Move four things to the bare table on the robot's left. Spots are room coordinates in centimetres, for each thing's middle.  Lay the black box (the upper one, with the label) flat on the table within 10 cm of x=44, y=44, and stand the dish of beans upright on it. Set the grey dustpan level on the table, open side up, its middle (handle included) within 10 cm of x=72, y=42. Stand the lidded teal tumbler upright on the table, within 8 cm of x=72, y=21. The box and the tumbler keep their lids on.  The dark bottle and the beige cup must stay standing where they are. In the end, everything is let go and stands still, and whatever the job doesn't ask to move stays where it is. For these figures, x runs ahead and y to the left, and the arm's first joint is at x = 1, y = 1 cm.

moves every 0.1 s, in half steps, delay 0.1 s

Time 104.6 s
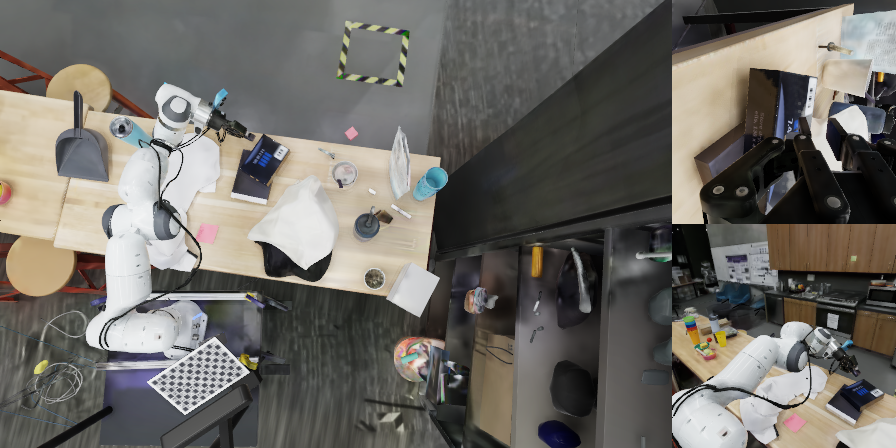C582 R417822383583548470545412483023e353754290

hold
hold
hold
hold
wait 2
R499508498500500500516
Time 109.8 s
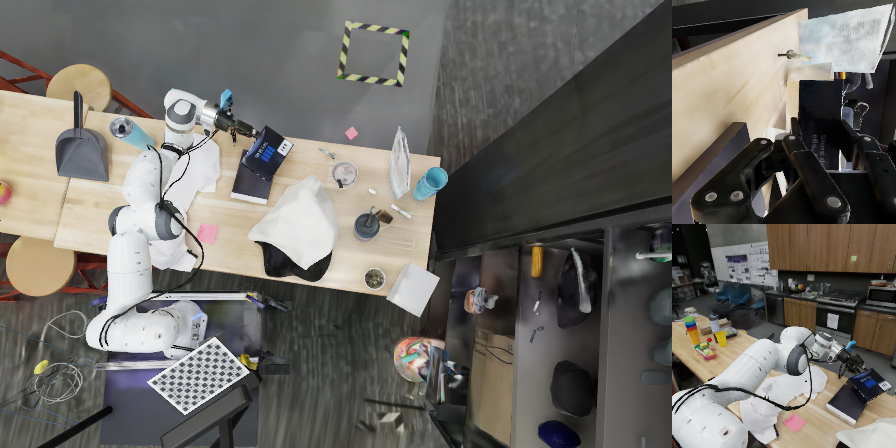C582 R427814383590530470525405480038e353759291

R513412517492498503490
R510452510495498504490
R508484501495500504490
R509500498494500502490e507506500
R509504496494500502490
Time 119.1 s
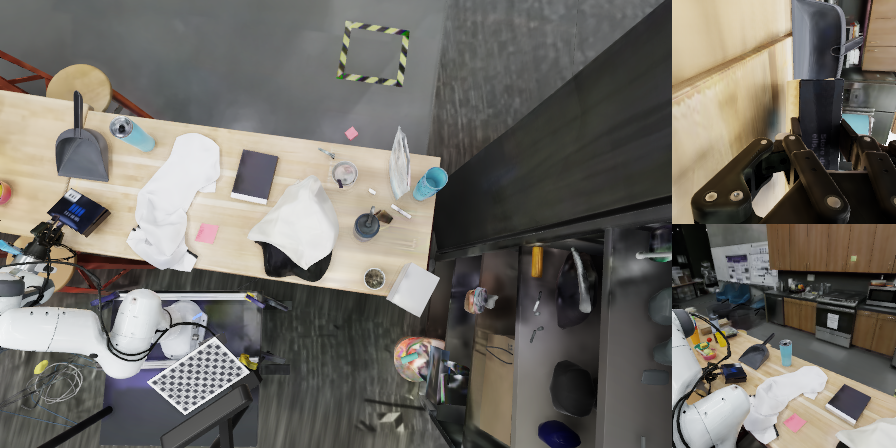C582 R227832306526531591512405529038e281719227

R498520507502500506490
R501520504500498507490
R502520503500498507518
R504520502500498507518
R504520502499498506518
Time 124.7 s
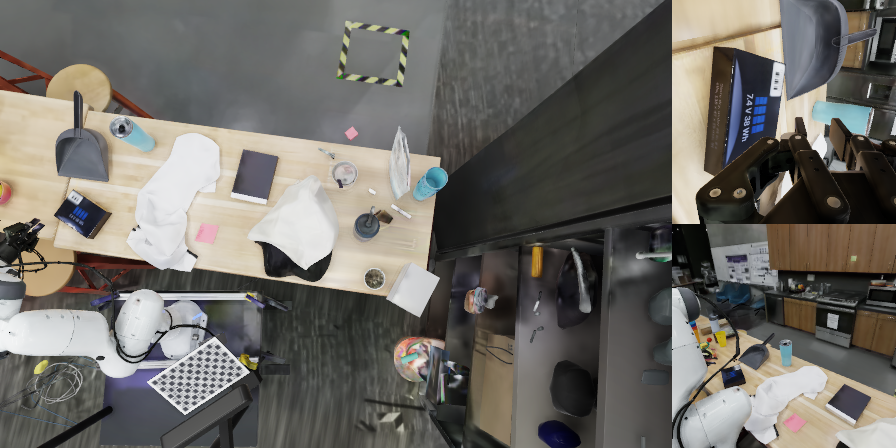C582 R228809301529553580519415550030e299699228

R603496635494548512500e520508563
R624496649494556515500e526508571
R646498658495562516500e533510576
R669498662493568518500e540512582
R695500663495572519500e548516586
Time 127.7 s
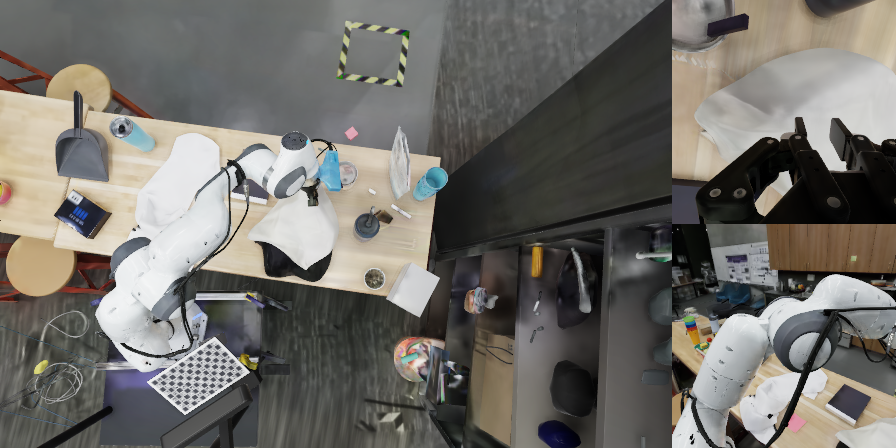C582 R484796311509597477501477403030e392705249

R642488346517556502500e567526446
R644484322520560503500e567528436
R645482301521564501500e567528426
R631482296520562500500e562526423
R611484312517556499500e554526429
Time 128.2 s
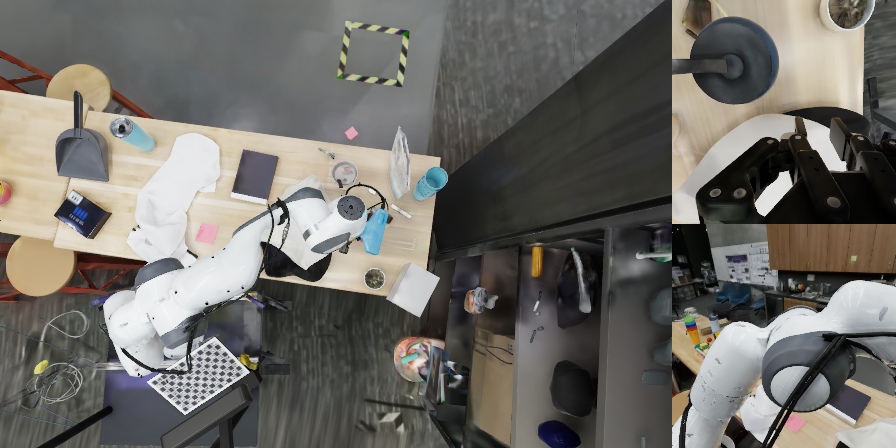C582 R511790275501599489467490406030e403706234

R589488339514548499500e544526439
R569492369514540499500e538526451
R555496398510534500500e531524461
R541500426507526500500e527524472
R530504454503518500500e523524485
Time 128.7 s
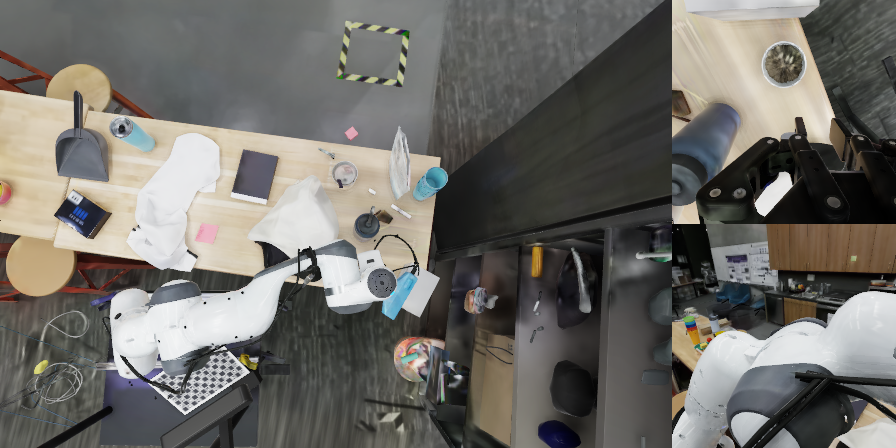C582 R525786243501600499443500418030e408706221

R521510484501512502500e520522497
R516512501501510502500
R512514509500508503500
R512514506500508503500
R512514506498506501500
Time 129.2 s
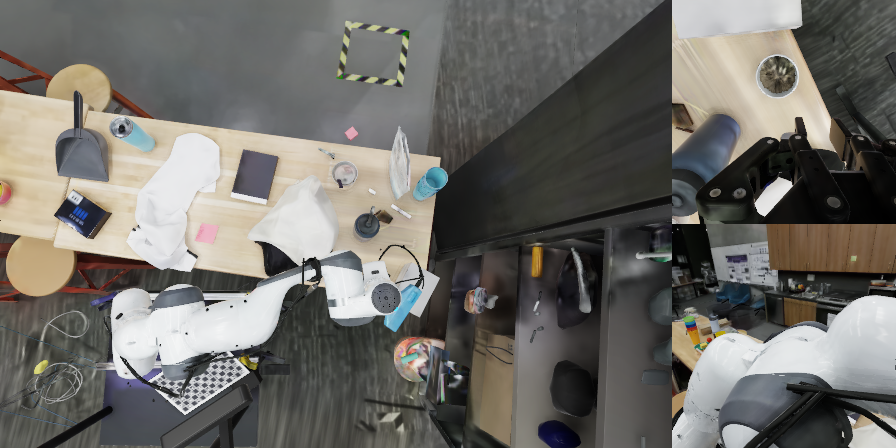C582 R526785238502600501440501420030e409707219

R512514506498506501500
R511512504
R508510504
R506504501
hold
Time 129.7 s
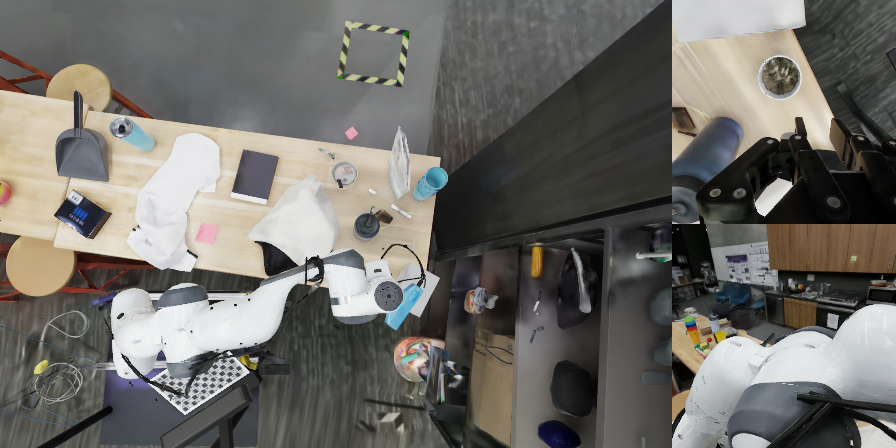C582 R528787239501600501438501422030e410709220

R499496496
R498496494
R498498494
R496498495
R496500498
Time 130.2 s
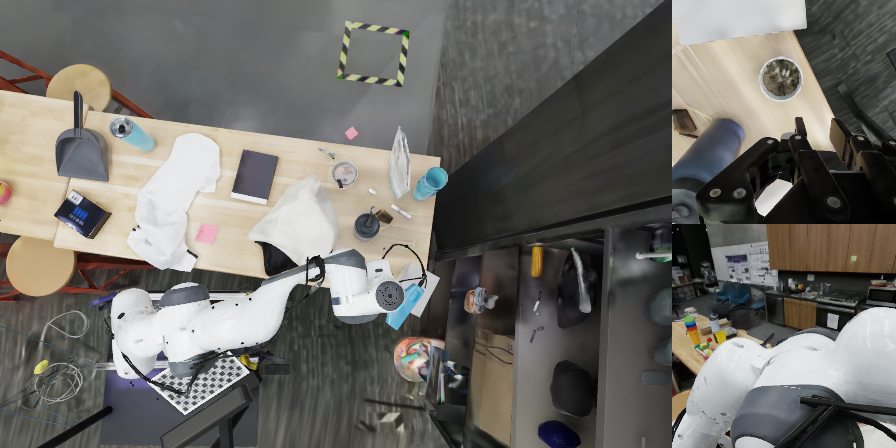C582 R528787239501600500437501422030e411710220

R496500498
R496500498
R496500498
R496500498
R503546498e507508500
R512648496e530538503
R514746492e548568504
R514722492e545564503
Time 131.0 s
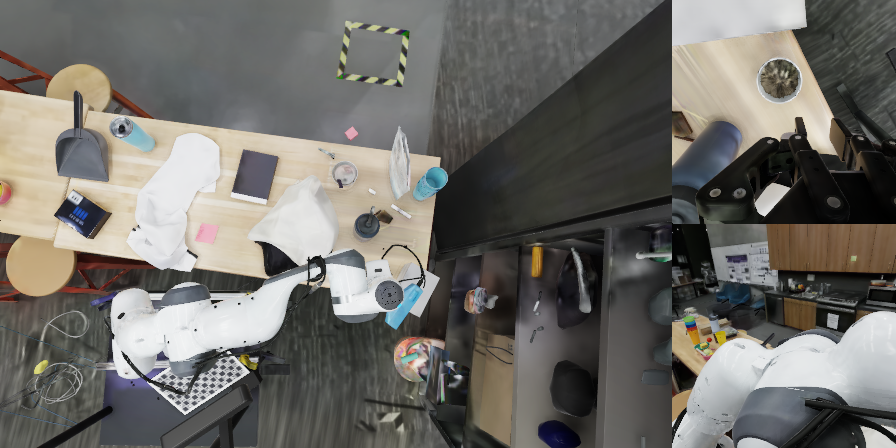C582 R528794239500600500437500422030e412711220

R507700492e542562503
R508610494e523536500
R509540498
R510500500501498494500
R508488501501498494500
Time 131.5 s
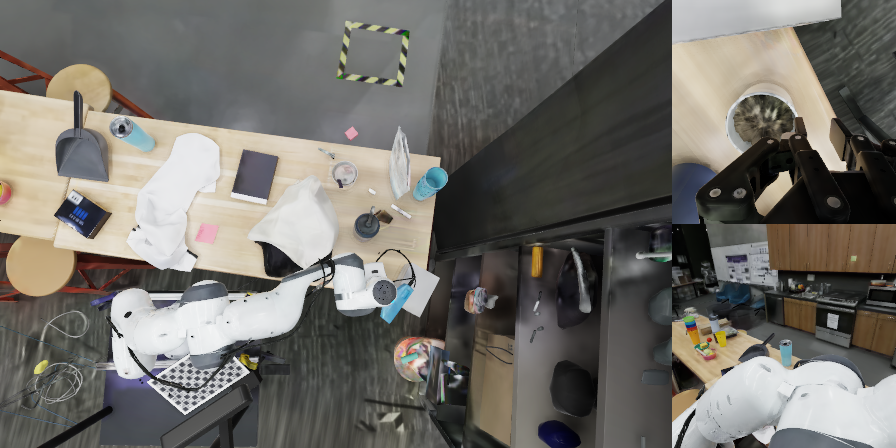C582 R528825238499600499437499422030e419721221

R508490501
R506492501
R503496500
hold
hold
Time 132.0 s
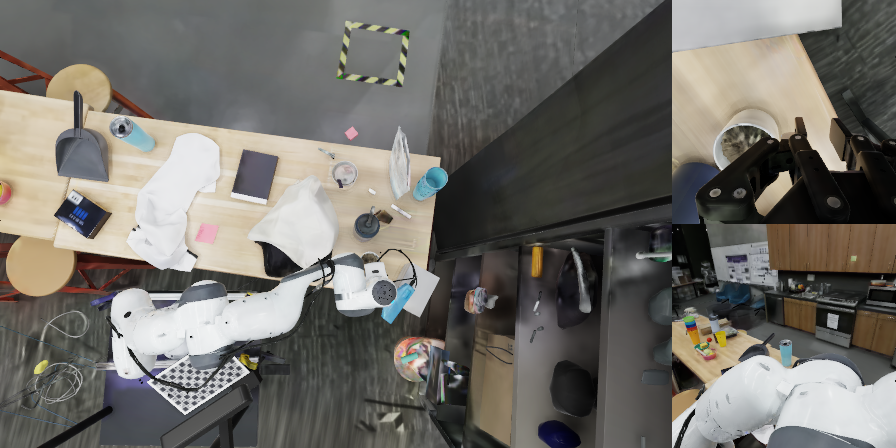C582 R530823238501600500437500422030e418720221

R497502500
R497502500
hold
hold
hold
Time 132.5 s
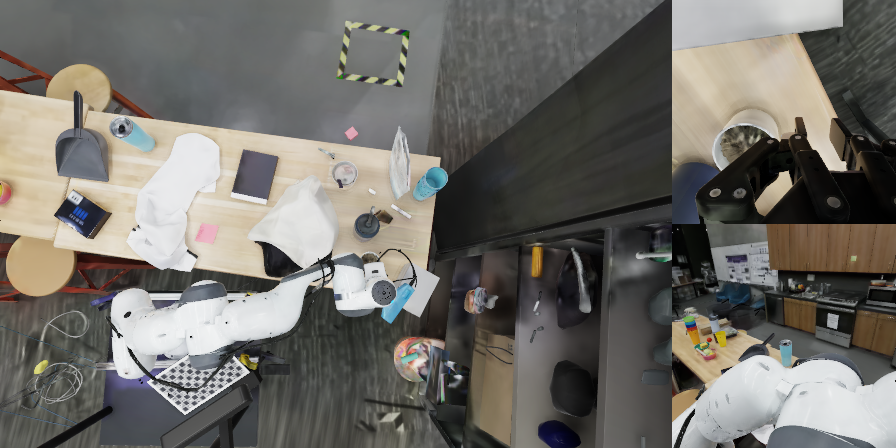C582 R530824238501600500437500422030e418720221

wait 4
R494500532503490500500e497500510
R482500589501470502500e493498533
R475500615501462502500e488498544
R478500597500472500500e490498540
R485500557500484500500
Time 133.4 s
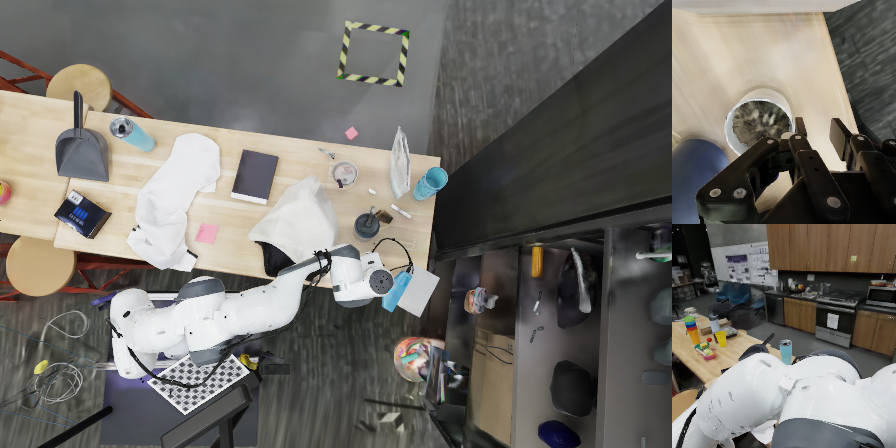C582 R528824248501600500448501415030e418720224

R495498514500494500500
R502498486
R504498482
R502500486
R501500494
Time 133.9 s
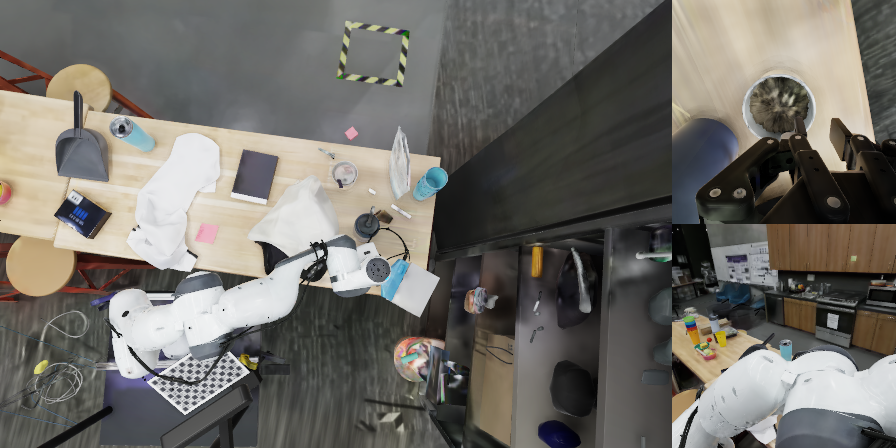C582 R526824253501600500452500412030e417720227

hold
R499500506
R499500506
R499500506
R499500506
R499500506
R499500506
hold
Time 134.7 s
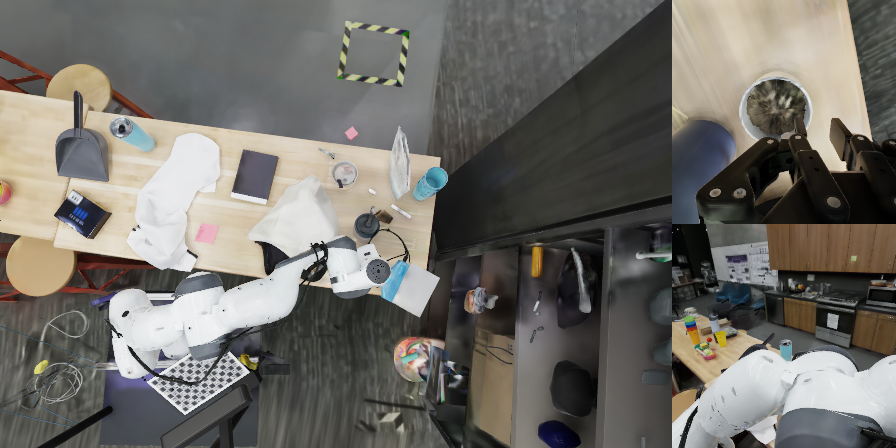C582 R526824252501600500452500412030e417720226

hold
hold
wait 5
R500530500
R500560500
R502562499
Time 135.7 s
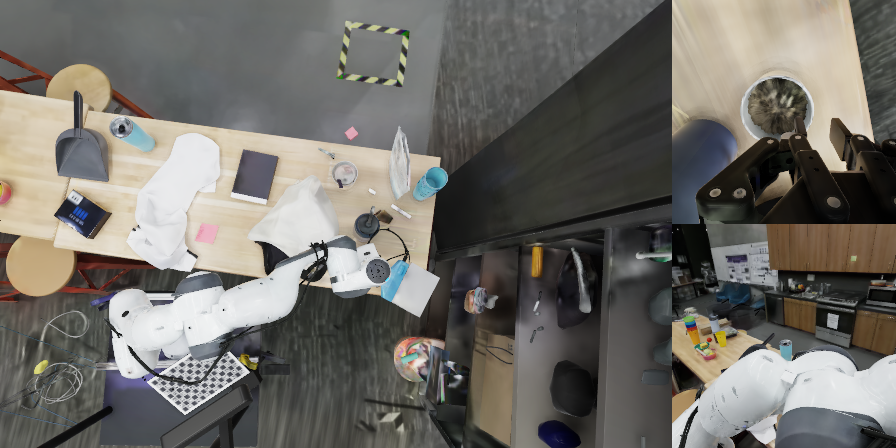C582 R526824253501600500452501412030e417720227

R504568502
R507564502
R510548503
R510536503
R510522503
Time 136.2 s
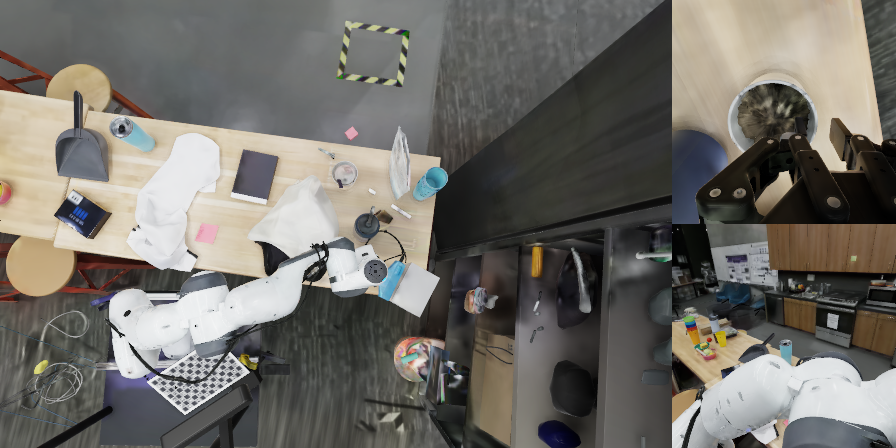C582 R525834252501600500452500412030e419723227

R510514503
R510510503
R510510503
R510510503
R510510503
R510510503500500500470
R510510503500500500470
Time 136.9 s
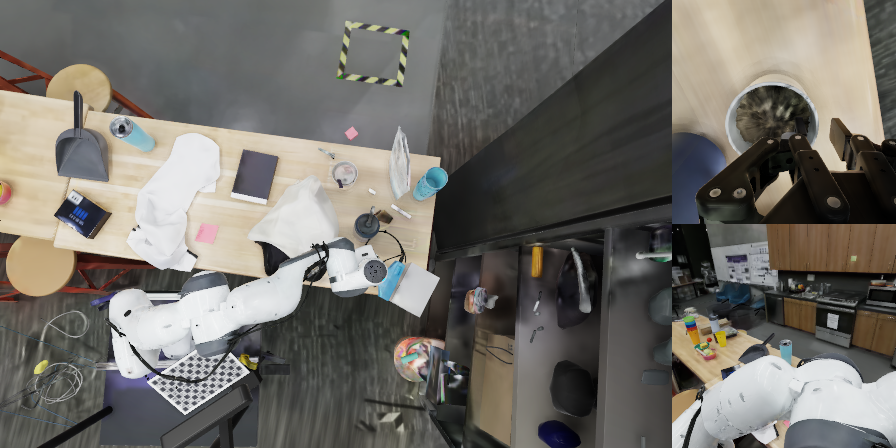C582 R525835252501600500452500412028e419724227

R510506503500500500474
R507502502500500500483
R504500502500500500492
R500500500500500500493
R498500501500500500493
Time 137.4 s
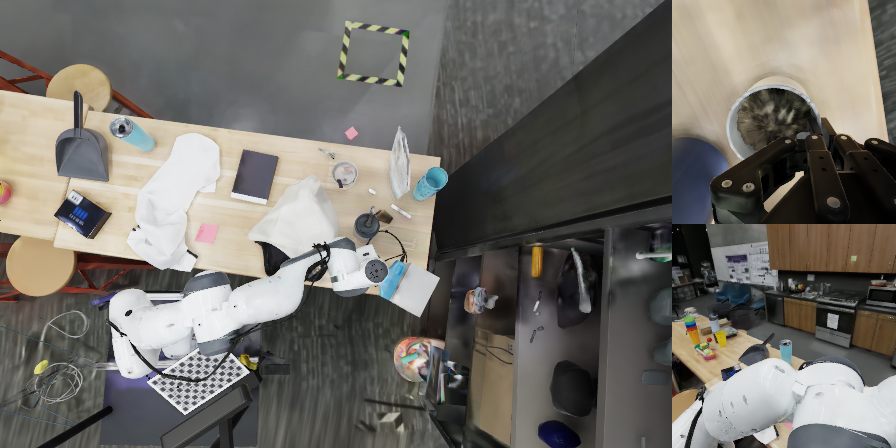C582 R527836253501600500452501412007e420725227

R497500500500500500493
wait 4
R497478500
R497454500
R485418497
R470384493
R450358488
R434346483
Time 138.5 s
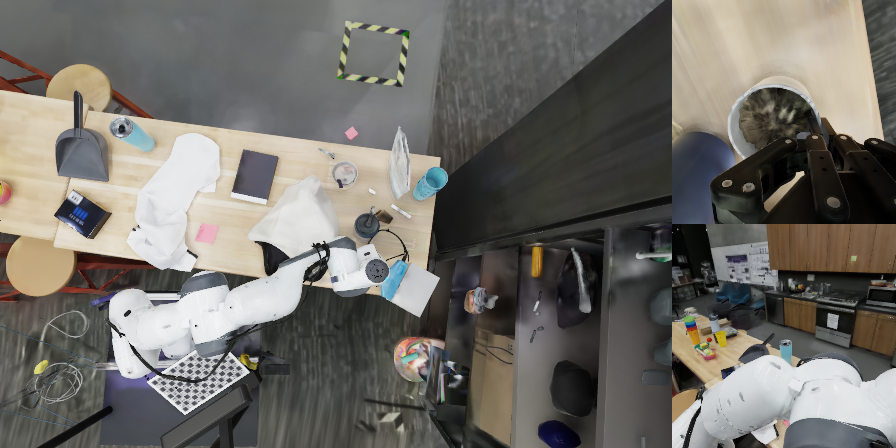C582 R527829253502600501452502412007e418722227

R419346479
R411350475
R407356473
R407358473
R408362472
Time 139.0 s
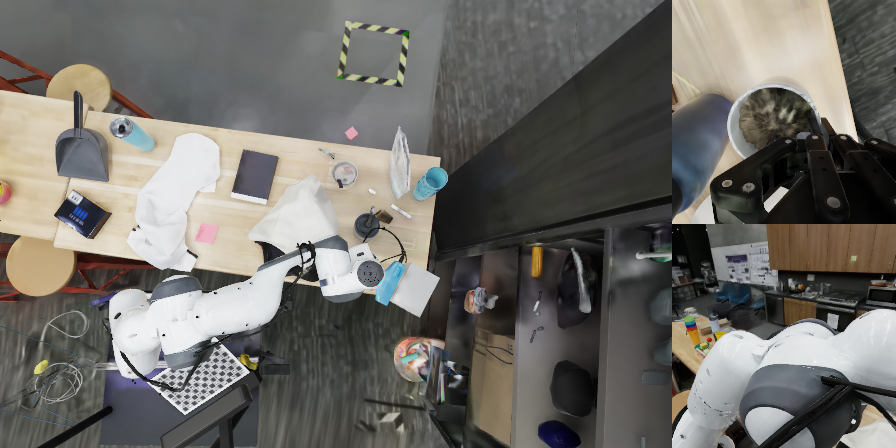C582 R520803251502600501452502412007e407706224

R409362474
R427400477
R445438481
R461474485
R470494487
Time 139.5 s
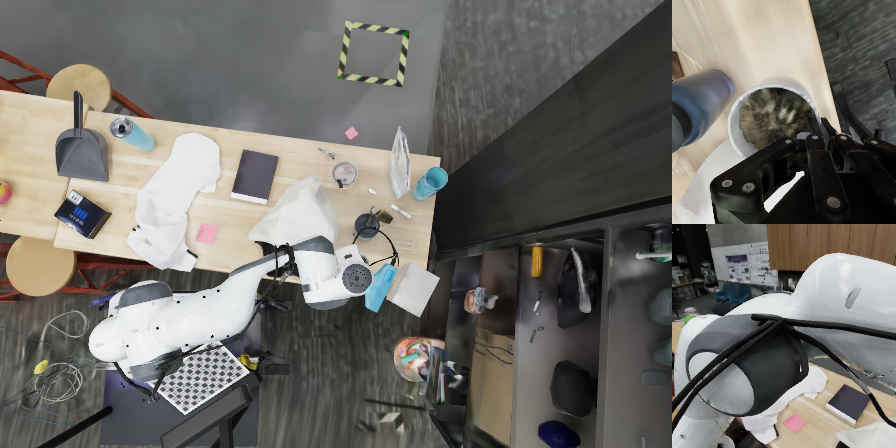C582 R511784249502600501452502412007e396696222

R476498488
R483492491
R490486493
R495484496
R499490498
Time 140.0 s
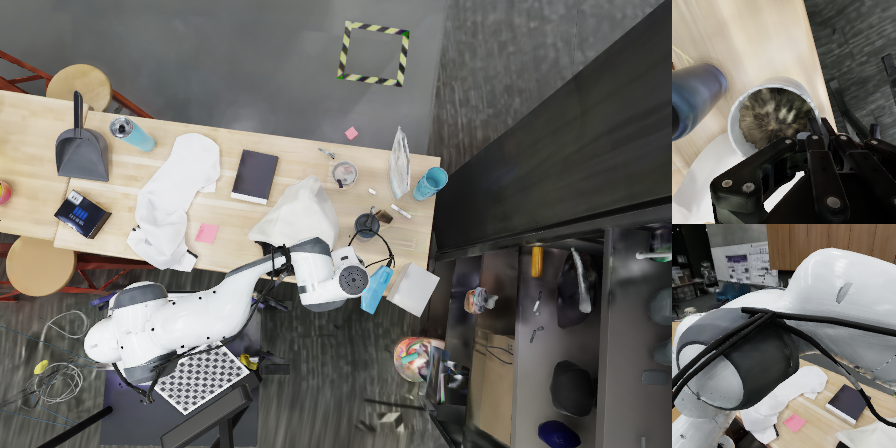C582 R507784248501600501452501412007e394694221

hold
R504504499
R504506499
R504506499
R507504500
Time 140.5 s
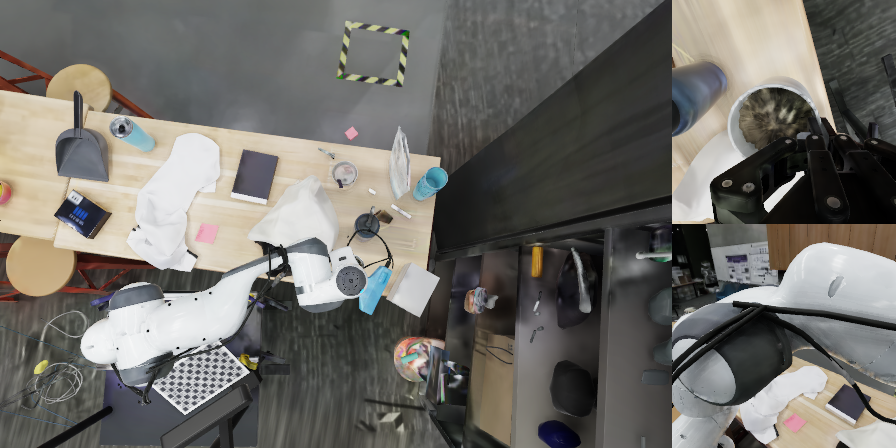C582 R506783248501600501452501412007e392693221

R507502500
R507502500
R507502500
R507502500
R507502500
R507502500
R506502501
R506500501
R504498502
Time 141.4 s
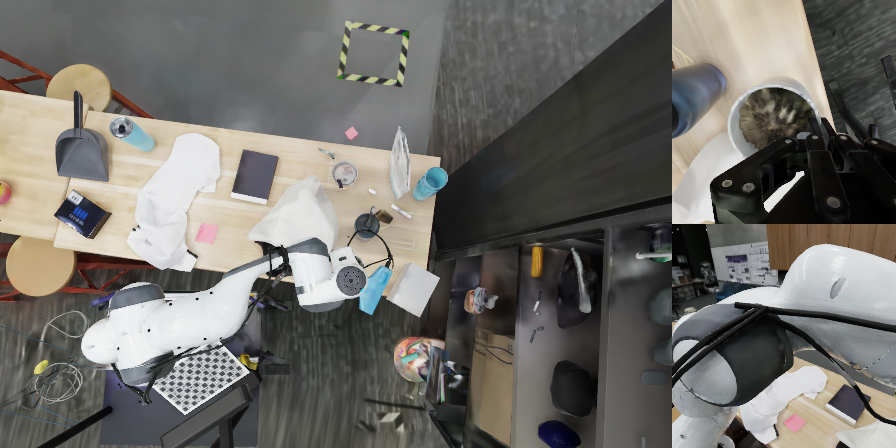C582 R507784247501600500452501412007e393693221

R504498502
R503498500
hold
hold
hold
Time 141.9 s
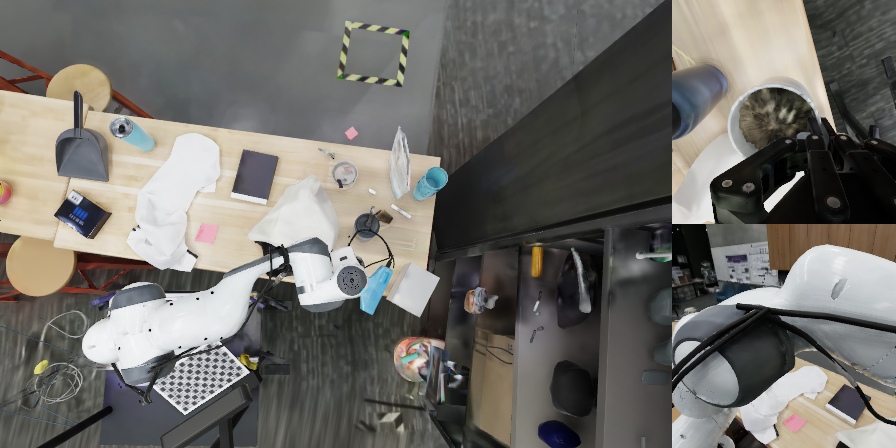C582 R507784248502600500452501412007e393694221

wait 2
R496500508e501500502
R489500531500494503493e499500508
R477504568500488503493e495500519
R458506613500478503493e487498533
R435510658498470501493e480496543
R410512695498462501493e470494553
R382516718498456501493e461492558
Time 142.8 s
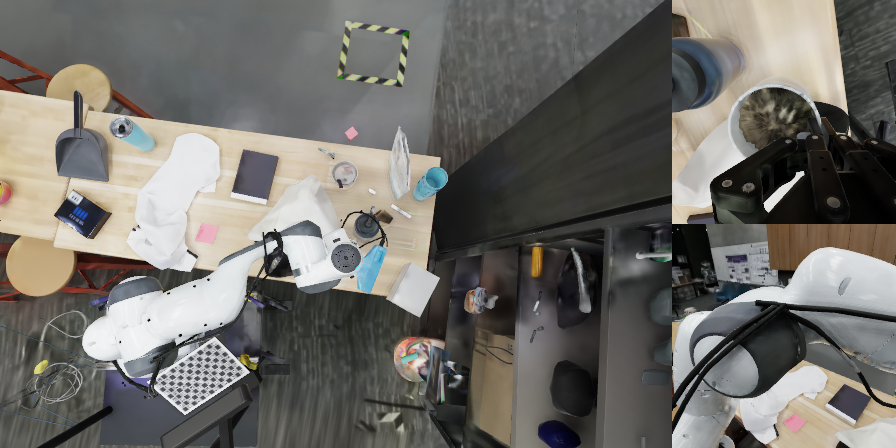C582 R502785264501600501462501407007e392694226

R353520733498450501493e450490563
R321522740500444500493e440488563
R364518662499460498493e450488540
R340518660500456497493e442486537
R308516664500452497493e431484535
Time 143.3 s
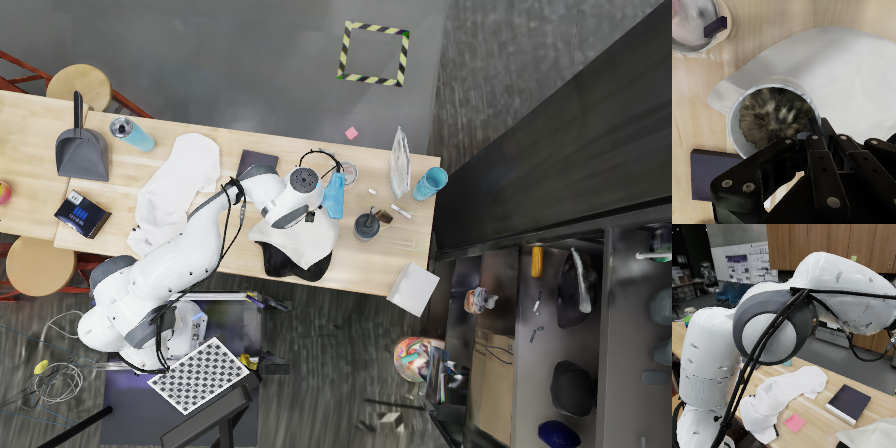C582 R476788309500600500494500400007e385694239

R251518688502440499493e416480539
R296510638502454499493e428480525
R261510632502448499493e419478519
R235510617502444499493e411476512
R297506574502458499493e430478501
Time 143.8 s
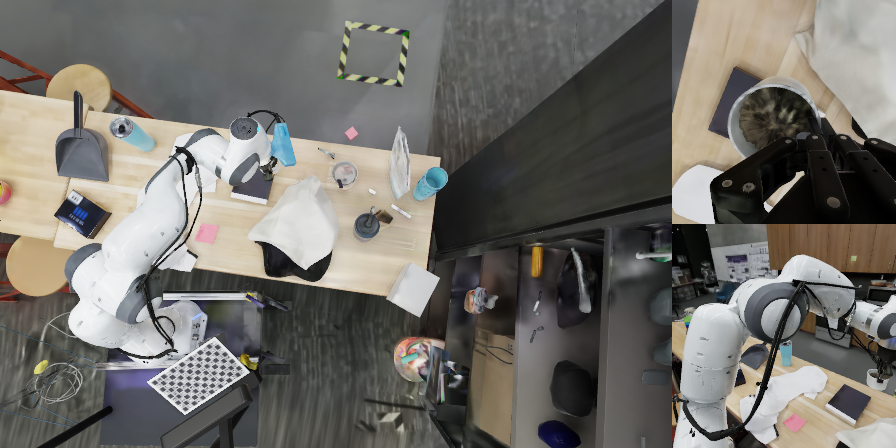C582 R440792341499600500524500403007e375694248

R250508575502450499493e419478499
R212512561503442498493e410476494
R280508535503456498493e429478486
R236510523503448498493e421478482
R209510501503442498493e416478476
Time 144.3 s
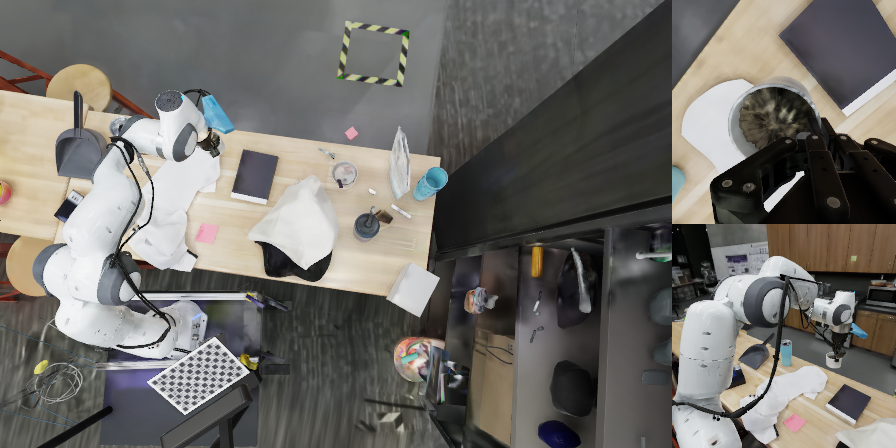C582 R386795361499600499558500419007e359693252

R282506488502456499493e437480473
R246506470502450499493e430478468
R229508448503444498493e427478460
R300504449504458499493e446480463
R275506426504452499493e443480455
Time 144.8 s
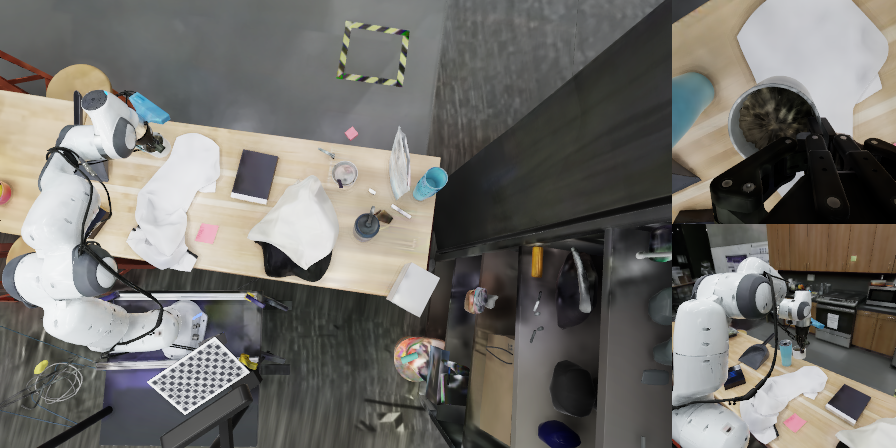C582 R336798362500600499582500443007e345692252

R266506402503448500493e443478448
R245508377503442500493e439478443
R315504397503456500493e457480450
R326504384503456500493e463480448
R344504378503458500493e470480445
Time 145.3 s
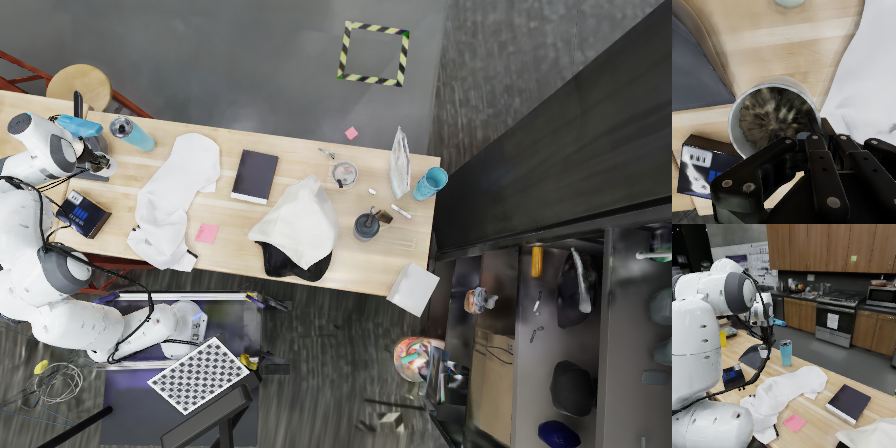C582 R288800347500600499596500473007e332691247

R343504363504456502493e471480442
R345504354504456502493e472480441
R366502358504460502493e479482443
R401500377503466500493e488482449
R438498406503474500493e497484457
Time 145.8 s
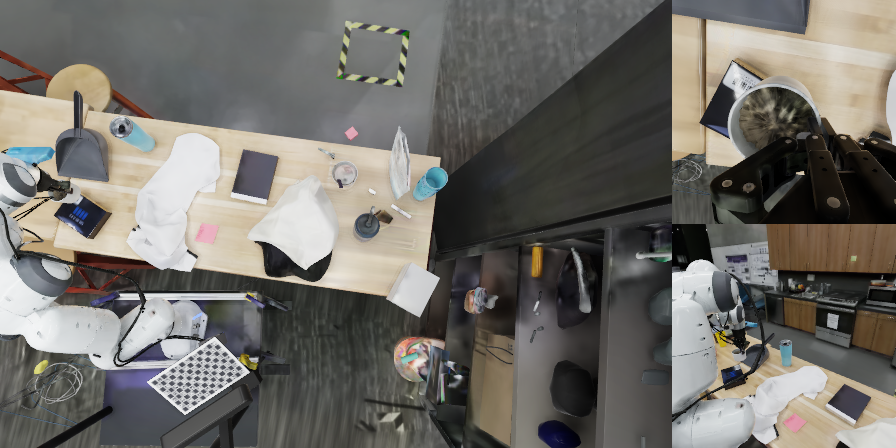C582 R258802326500600499600500498007e325690241

R473496438504484502493e507484467
R499494466504492502493e513486475
R515492481
R519492485
R517492487
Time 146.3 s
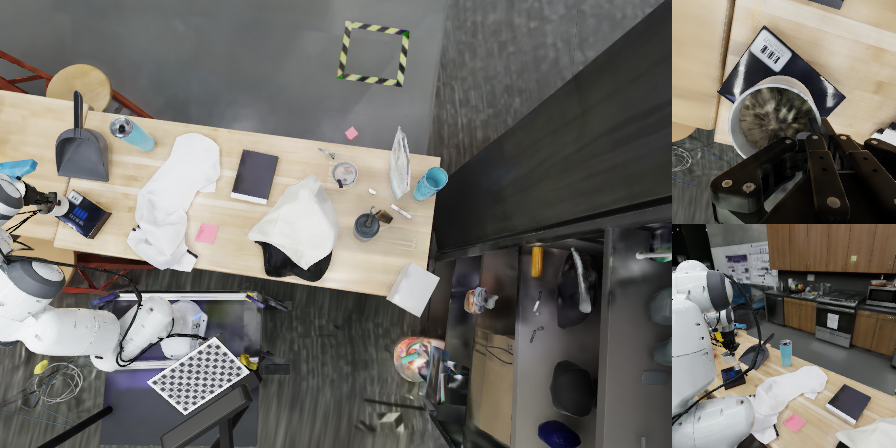C582 R248803316500600500600500509007e322689238

R517492487
R517494487
R516494488
R513496490
R508496494
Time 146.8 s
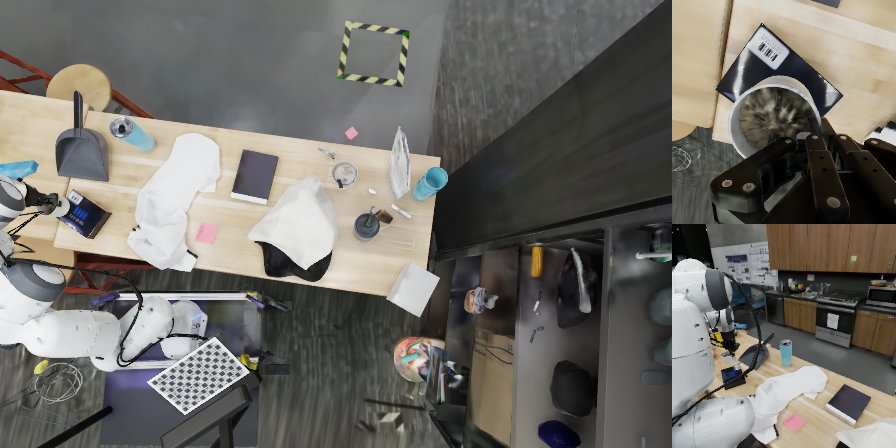C582 R249802315500600501600500509007e324688236

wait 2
R495502504
R495504504
R495504504
R495504504
R495504504
R495504504
R495504504
R495504504
R495502504
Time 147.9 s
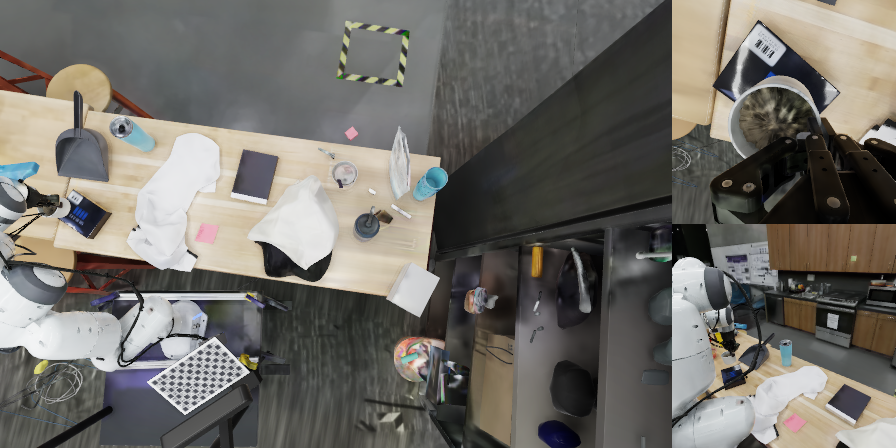C582 R251802314499600501600501509007e325687235

R495500504
R495498504
R497498502
hold
hold
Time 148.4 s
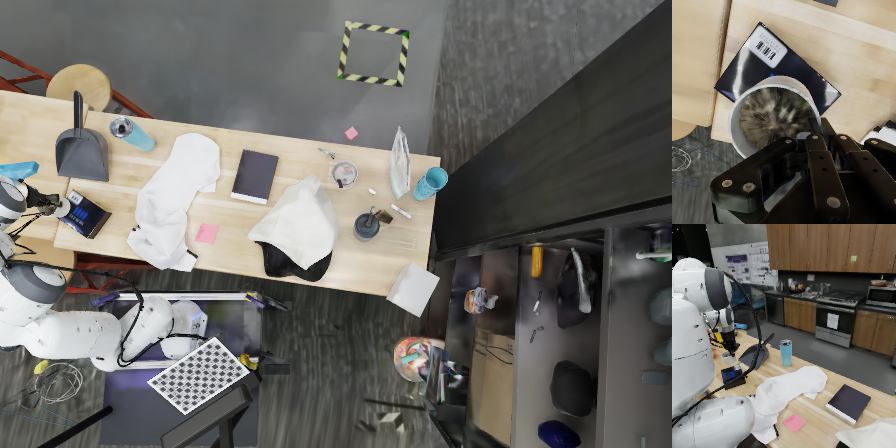C582 R250802314499600501600501509007e324688236

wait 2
R500530497
R500560497
R500580497
R500596497
R502602496
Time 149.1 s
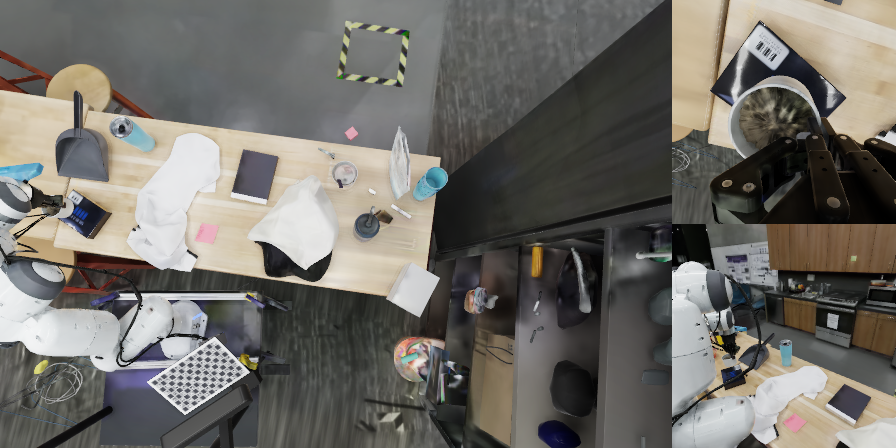C582 R250809314500600501600500509007e322689238

R502596493
R504576495
R504558495
R504536495
R504524495
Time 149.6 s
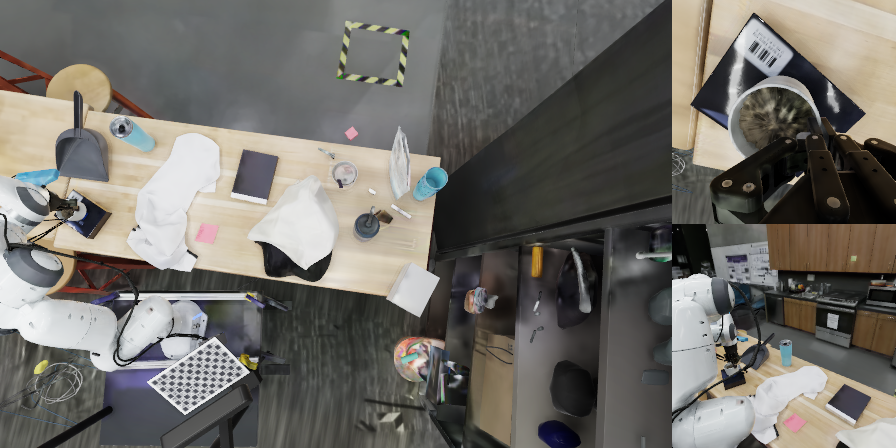C582 R249825314500600500600500510007e317694244

R505514494
R505514494
R505514494501500502517
R505512494501500502517
R505512494501500502517
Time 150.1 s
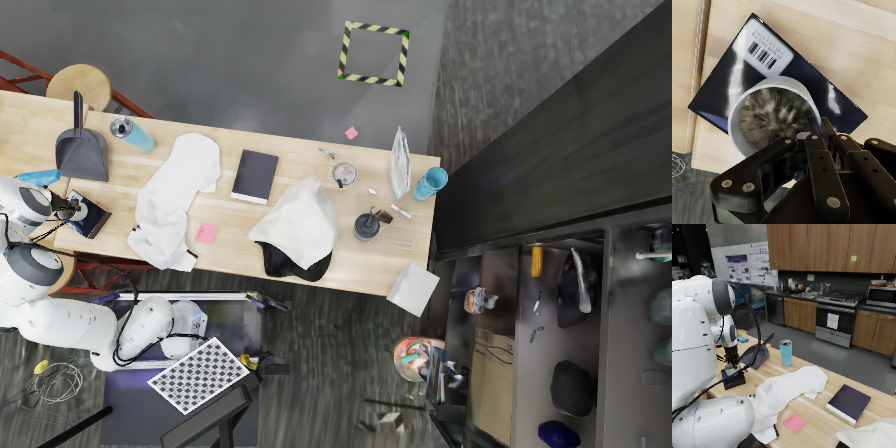C582 R249826314500600500600500510011e316695244

R507510492501500502508
R507510492
R507508492
R507504492
R504500495
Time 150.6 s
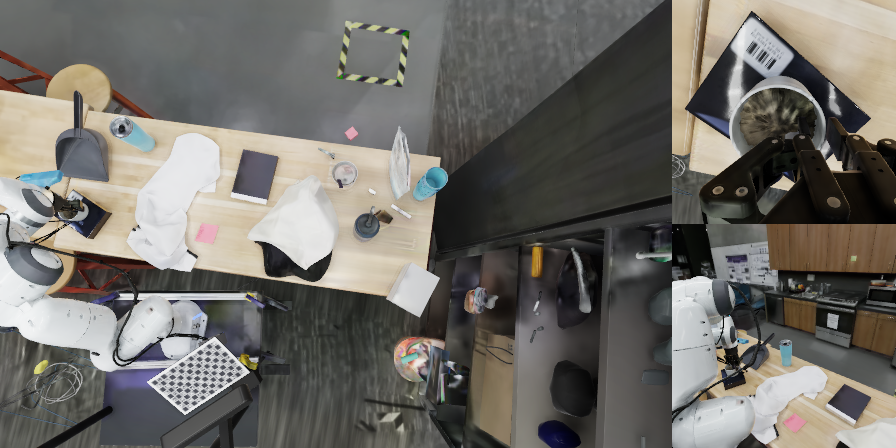C582 R249827314499600501600501510024e316695245

R504498495
R504498495
R504498495
R504476495
R502454496
